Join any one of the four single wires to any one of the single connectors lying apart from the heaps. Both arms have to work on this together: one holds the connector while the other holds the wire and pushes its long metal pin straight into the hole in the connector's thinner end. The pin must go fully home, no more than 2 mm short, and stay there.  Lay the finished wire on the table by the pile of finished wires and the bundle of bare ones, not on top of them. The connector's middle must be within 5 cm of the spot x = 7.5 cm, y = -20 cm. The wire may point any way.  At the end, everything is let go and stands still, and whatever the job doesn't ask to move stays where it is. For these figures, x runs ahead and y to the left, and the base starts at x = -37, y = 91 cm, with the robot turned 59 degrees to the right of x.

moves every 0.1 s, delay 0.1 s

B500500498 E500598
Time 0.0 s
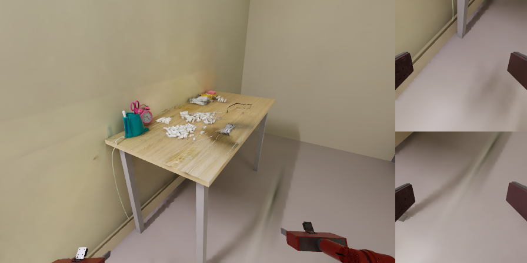C526 R600678379499567574600504498094e604638254 L400691365500567574600497502094e396641239 E500528

R498496503 L497500501 E500598
R498496503 L497500501 E500555
R498498502 L498500500 E500512
R498498502 L497500500
R497492500500498500500 L499494501500501500500
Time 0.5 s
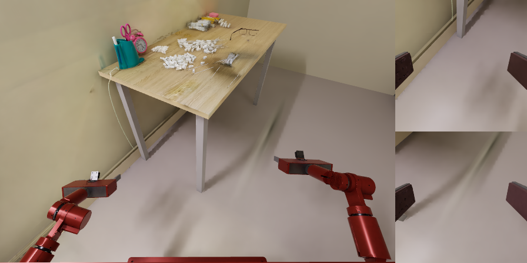C546 R600674376499567574600504498094e604633252 L400687362500567574600497502094e396636237 E500546

R497487498499496498500 L502489500500502500500
R494480497498493497500 L504481500501504500500
R492473495497490496500 L506475499501506500500
R489467493496488494500 L508469499501508500500
R487464491496487494500 L510465499500509500500
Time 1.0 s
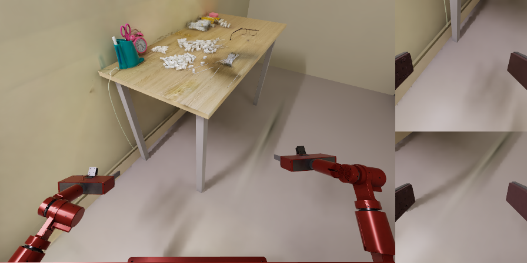C546 R597666375494570571600501508094e607632255 L402679362505566575600497496094e391635237 E500546

R485462490496486494500 L512462499500510500500
R484463489496486493500 L513461499501510500500
R483464488496486493500 L514462498501509500500
R482465487496486494500 L516462499501509500500
R480464486496486494500 L518460499501510500500
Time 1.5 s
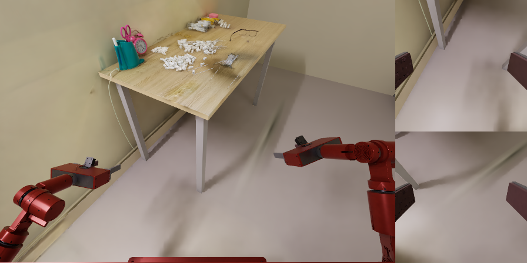C546 R588649368484578561592490537094e613628267 L409661361520565573597497477094e375629245 E500546

R479465486496486494500e500486534 L518461498501510500500e342349596
R477468485496486494500e497488538 L515465491500513502500e374341597
R477469485496486494500 L512466483498512502500e425364568
R475471482496486493500 L500466484498510504500e461398535
R475471481496486493500 L512462496501510502500e492450511
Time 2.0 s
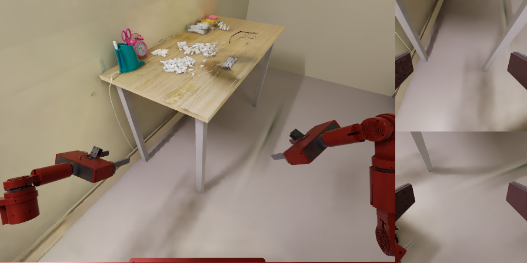C546 R578636360480584550580484559094e613620280 L423646360534563570592494461094e339592271 E500546

R473472481496485494500 L525464498501510499500
R473473481496486494500 L527467498501509500500
R472475479495486494500 L528468497501509500500
R470477478495486494500 L530469497501509499500
R470478478496486494500 L532471497501509499500
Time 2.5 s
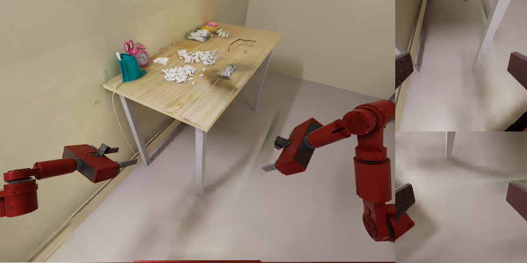C546 R563635348479591536556482581094e606616287 L435641358546562563582497443094e340588277 E500546

R470479478496485494500 L533472497501510499500
R469481478496485493500 L534474497501510499500e515498512
R468483477496486493500e472479515 L535477497501509500500e518503514
R468484476496486494500e470480512 L536479497501509500500e520505515
R468484476495485494500 L538479496501509499500
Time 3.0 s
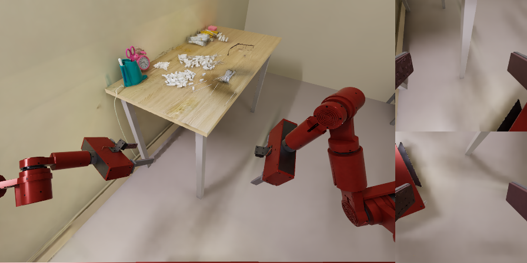C546 R547633335482596522531484594094e594611294 L453635356558560555570498429094e348592284 E500546

R468487476495485494500 L538482496501509499500
R467488476496486494500 L538484497501510499500
R468490476496486494500 L538486497501510499500e527511515
R467490475496485493500 L540487496501509500500e531514514
R467491476496486494500 L539489496501509499500
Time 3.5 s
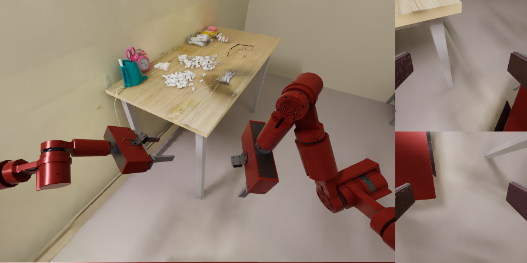C546 R530627322490599509503491600094e578602299 L474627353567559545556499417094e360595293 E500546

R467492476496486494500 L540490496501509499500
R471494478496487494500 L534492497501508500500e530510510
R475495481497489495500 L529494497501507500500e529516504
R481496486498492497500 L521497497500504499500
R486497490499494498500 L515497498500503499500
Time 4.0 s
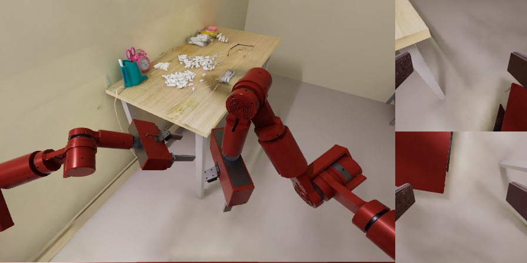C546 R515625311499600501480499598094e562595299 L492623351574557536544500410094e375599299 E500546

R493498495499497499500 L507499500
R498498498 L502499500e506508497
Le505508496
hold
hold
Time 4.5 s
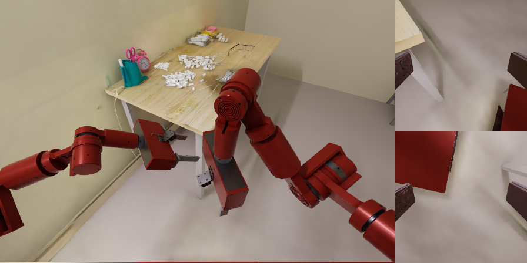C546 R513624309500600499476501597094e559593298 L495623351575557534542499409094e379601299 E500546

hold
B503496504
B506492507
B509488510
B511485511
B512485512
B512485512
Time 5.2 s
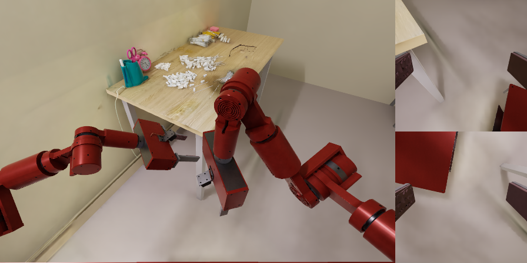C546 R513624309500600499476501597094e559593298 L495623351575557534542499409094e379601299 E500546

B511485512
B511485512
B511484512
B511484512
B512484512
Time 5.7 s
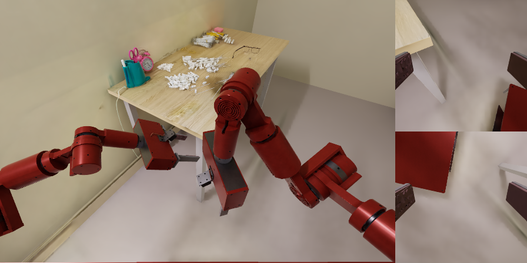C546 R513624309500600499476501597094e559593298 L495623351575557534542499409094e379601299 E500546

B512485511
B512485512
B512485512
B511485512
B511484512
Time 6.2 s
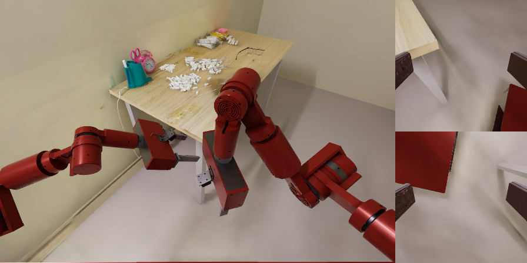C546 R513624309500600499476501597094e559593298 L495623351575557534542499409094e379601299 E500546

B511484512
B511484512
B512484512
B512485512
B512485512
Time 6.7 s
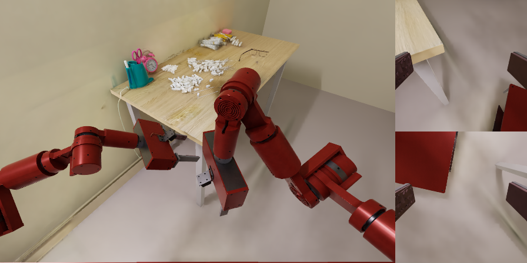C546 R513624309500600499476501597094e559593298 L495623351575557534542499409094e379601299 E500546

B512485512
B511485512
B511484512
B511484512
B511484512
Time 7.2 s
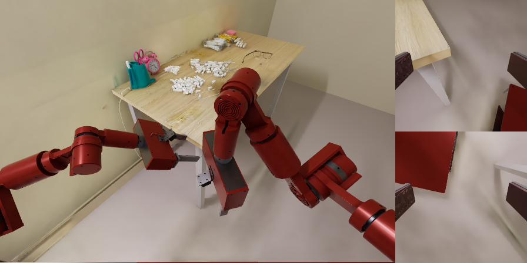C546 R513624309500600499476501597094e559593298 L495623351575557534542499409094e379601299 E500546

B512485512
B512485512
B512485511
B511485512
B511484512
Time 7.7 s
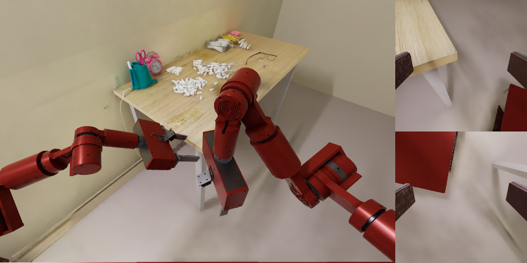C546 R513624309500600499476501597094e559593298 L495623351575557534542499409094e379601299 E500546

B511484512
B511484512
B511484512
B511485512
B511485512
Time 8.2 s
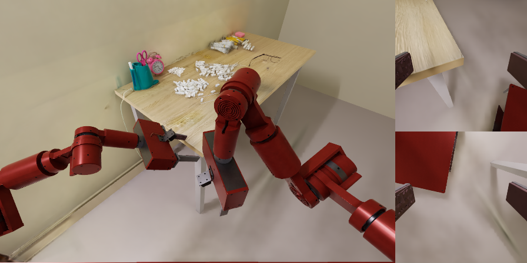C546 R513624309500600499476501597094e559593298 L495623351575557534542499409094e379601299 E500546

B512485512
B512485512
B512484512
B511484511
B511484511
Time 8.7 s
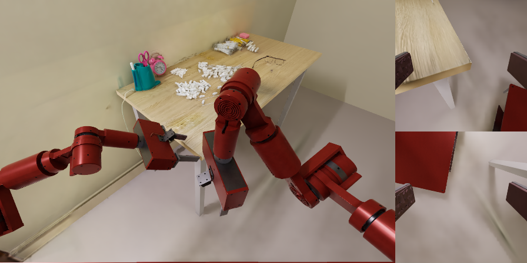C546 R513624309500600499476501597094e559593298 L495623351575557534542499409094e379601299 E500546

B511484512
B511484512
B511484512
B511485512
B512485512
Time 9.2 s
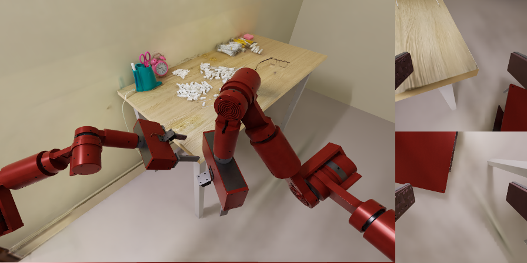C546 R513624309500600499476501597094e559593298 L495623351575557534542499409094e379601299 E500546

B512485512
B512484512
B511484512
B511484512
B511484512
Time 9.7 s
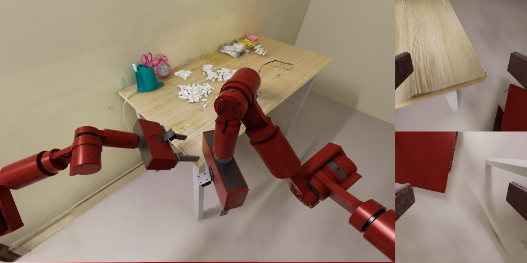C546 R513624309500600499476501597094e559593298 L495623351575557534542499409094e379601299 E500546

B511485512
B511484512
B511485512
B511484511
B511484511
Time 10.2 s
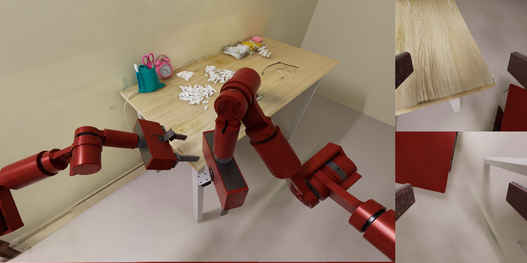C546 R513624309500600499476501597094e559593298 L495623351575557534542499409094e379601299 E500546

B511484512
B511484512
B511485512
B512485512
B512485512
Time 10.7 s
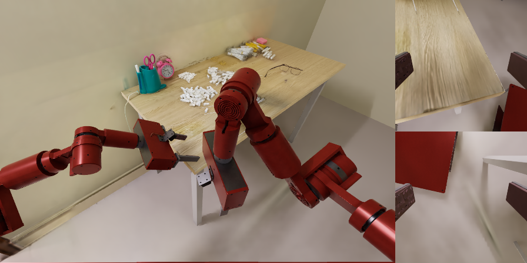C546 R513624309500600499476501597094e559593298 L495623351575557534542499409094e379601299 E500546

B511484512
B511484512
B511484512
B511484512
B511484512
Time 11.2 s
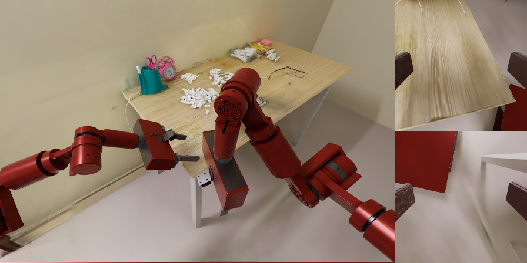C546 R513624309500600499476501597094e559593298 L495623351575557534542499409094e379601299 E500546

B511484511
B511484511
B511485512
B511485512
B511485512
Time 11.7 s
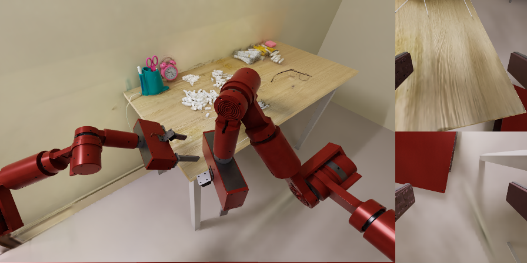C546 R513624309500600499476501597094e559593298 L495623351575557534542499409094e379601299 E500546

B511484512
B511484512
B511484512
B511484512
B511484512
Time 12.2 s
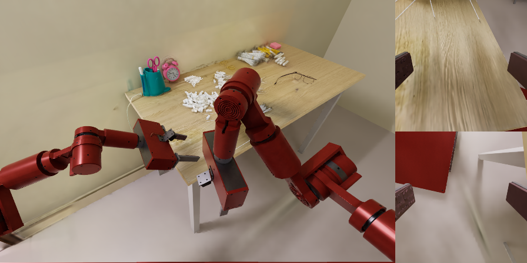C546 R513624309500600499476501597094e559593298 L495623351575557534542499409094e379601299 E500546

B511484512
B511484511
B511484511
B511484512
B511484512
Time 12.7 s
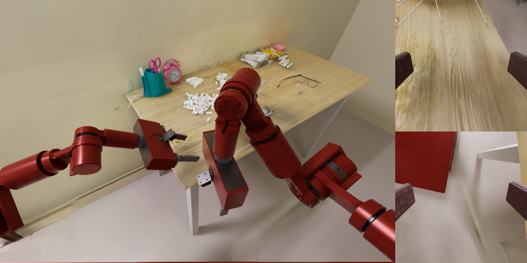C546 R513624309500600499476501597094e559593298 L495623351575557534542499409094e379601299 E500546

B511485512
B511485512
B511485512
B511484512
B511484512
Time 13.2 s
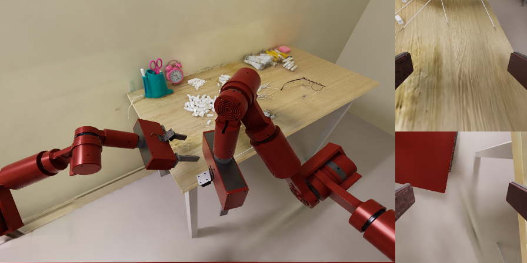C546 R513624309500600499476501597094e559593298 L495623351575557534542499409094e379601299 E500546

B511484512
B511484512
B511484512
B511484512
B511484512
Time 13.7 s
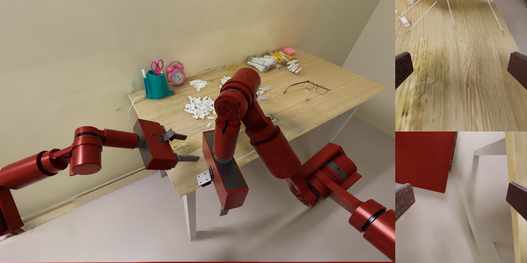C546 R513624309500600499476501597094e559593298 L495623351575557534542499409094e379601299 E500546

B511484512
B511484512
B511484512
B511484511
B511484512
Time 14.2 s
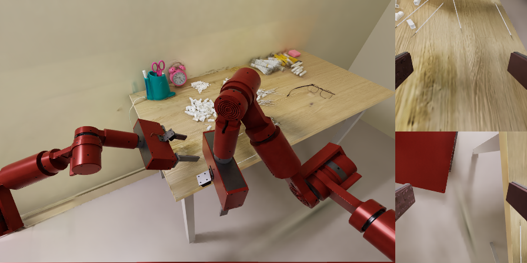C546 R513624309500600499476501597094e559593298 L495623351575557534542499409094e379601299 E500546

B511485512
B511485512
B511485512
B510484512
B510484512
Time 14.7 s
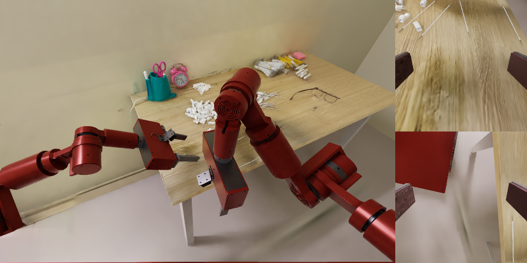C546 R513624309500600499476501597094e559593298 L495623351575557534542499409094e379601299 E500546

B511484512
B511484512
B511484511
B511484512
B511484512
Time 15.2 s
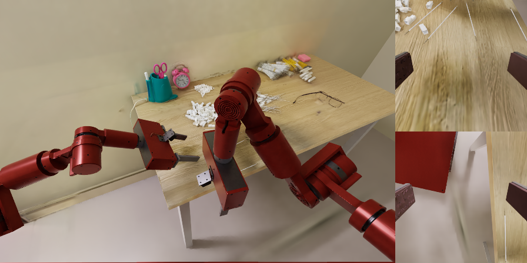C546 R513624309500600499476501597094e559593298 L495623351575557534542499409094e379601299 E500546

B511484512
B511484512
B510484512
B510484512
B510484512
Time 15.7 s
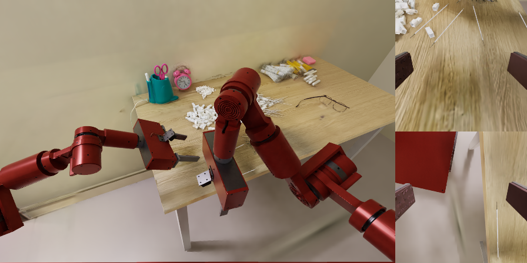C546 R513624309500600499476501597094e559593298 L495623351575557534542499409094e379601299 E500546

B511484512
B511484512
B511484512
B511484512
B511484512
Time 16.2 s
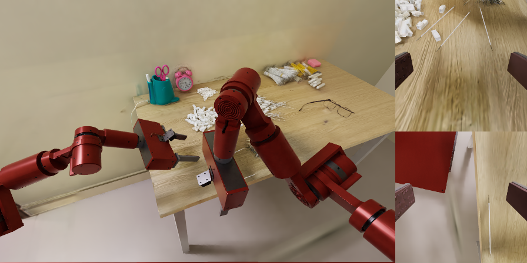C546 R513624309500600499476501597094e559593298 L495623351575557534542499409094e379601299 E500546

B511484512
B511484511
B510484511
B510485512
B510485512
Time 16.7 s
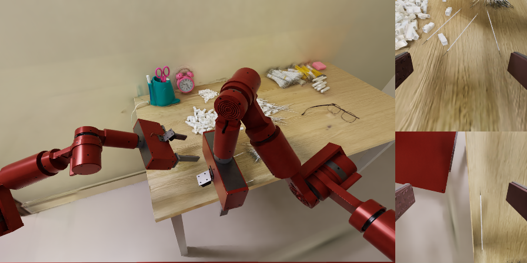C546 R513624309500600499476501597094e559593298 L495623351575557534542499409094e379601299 E500546

B511485512
B511484512
B511484512
B511484512
B510484512
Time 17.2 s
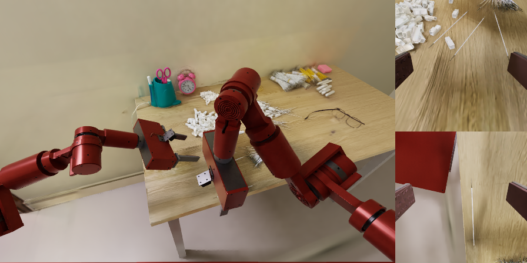C546 R513624309500600499476501597094e559593298 L495623351575557534542499409094e379601299 E500546

B510484512
B510484512
B510484511
B511484512
B511484512
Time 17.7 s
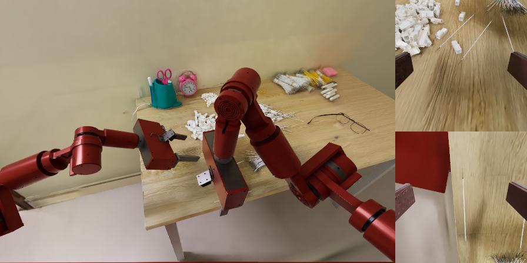C546 R513624309500600499476501597094e559593298 L495623351575557534542499409094e379601299 E500546

B511484512
B511484512
B507488508
B504492505
hold
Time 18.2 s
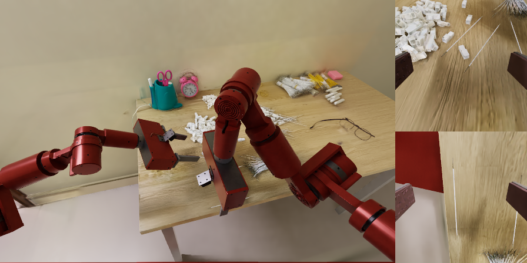C546 R513624309500600499476501597094e559593298 L495623351575557534542499409094e379601299 E500546

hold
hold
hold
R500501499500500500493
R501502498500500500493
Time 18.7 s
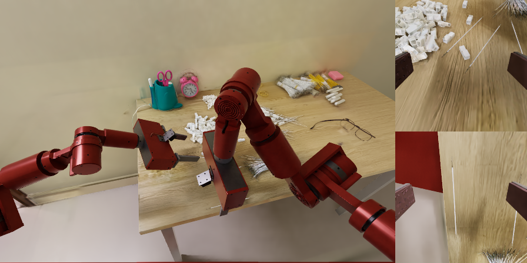C546 R513624309500600499476501597092e559593298 L495623351575557534542499409094e379601299 E500546

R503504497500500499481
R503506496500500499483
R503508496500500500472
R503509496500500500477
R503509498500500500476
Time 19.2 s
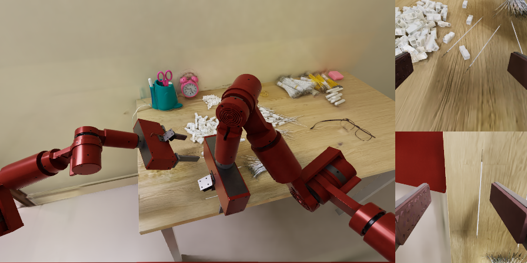C546 R514627307501600499475501597057e560596297 L495623351575557534542499409094e379601299 E500546

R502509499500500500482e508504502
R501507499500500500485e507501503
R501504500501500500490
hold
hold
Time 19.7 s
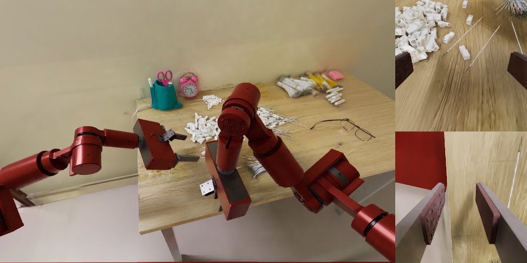C546 R515630307501600500475500597030e562598297 L495623351575557534542499409094e379601299 E500546

hold
hold
R497500505 L500499500500500500484
R495500510 L500499500500500500484
R492500518 L499500500500500500477e509513493
R489499524500499500500 L500500500500500500481e513518491
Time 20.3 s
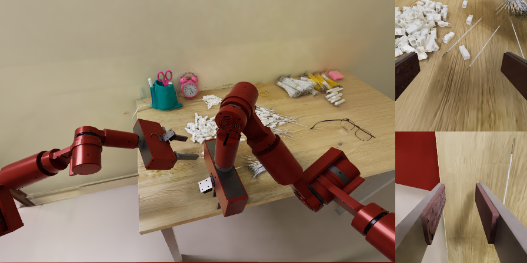C546 R514631310501600500476501597030e562597298 L494623352574557535542500409075e379602299 E500546

R489499522 L501500499500500500475
R491499520 L500499500500500500480
R493499515 L499500501500500500476e512514492
R494499511500499500500 L499500501500500500481e514517490
R497499506 L500500500500500500492
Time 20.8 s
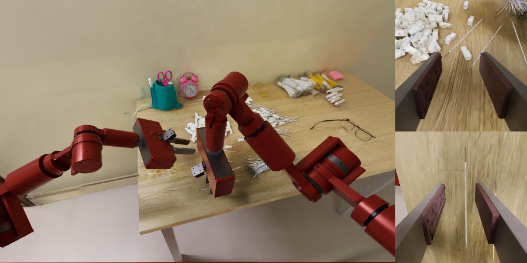C546 R510631320501600500475501597030e560591301 L494623352575557535542500409036e382606296 E500546

hold
hold
hold
hold
hold
